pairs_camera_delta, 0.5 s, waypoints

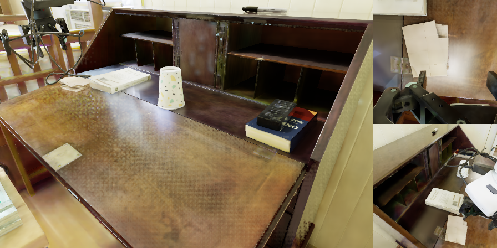R -462 -248 822, 6 83 55, -58 48 -66, 81. Camera 302, 0 -88 -48

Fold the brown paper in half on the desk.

position x=-5 y=+2 z=+0 rotation rx=-0.5 ry=-1.8 rz=+0.7 grip=-1
